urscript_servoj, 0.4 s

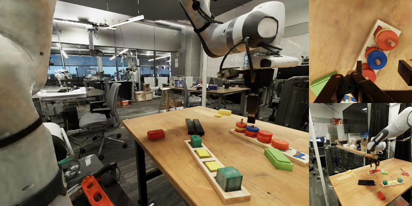R joints -13 20 -6 -109 3 131 65, 600 -198 78, 2 0 -100, 100 9 2, 57. Camera 63 -300 237, 63 75 -21, 76 -65 -3
servoj([-0.2246, 0.3528, -0.1025, -1.9011, 0.0449, 2.2810, 1.1281])
rq_move(77)

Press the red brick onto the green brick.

servoj([-0.1879, 0.1408, -0.0742, -2.1319, 0.0097, 2.2826, 0.9617])
